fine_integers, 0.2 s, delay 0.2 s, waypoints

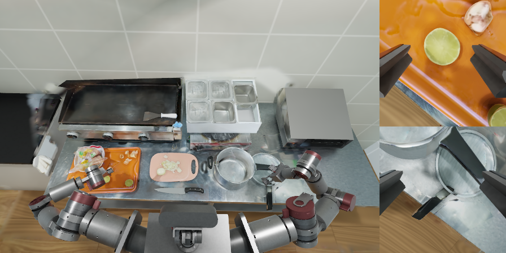R 325 -455 262, 34 3 -94, 64 -74 21, 82. L 339 566 68, 19 19 -96, 68 -73 -1, 69. Camera -109 -4 1399, 55 1 -83, 3 -100 1
32550,-45487,26204,27953,10943,5062,8234,33852,56638,6818,-27994,-10996,-3847,6896

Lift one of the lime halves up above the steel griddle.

32519,-45499,26181,27959,10939,5050,8234,33967,56657,6362,-28097,-10940,-3860,6612
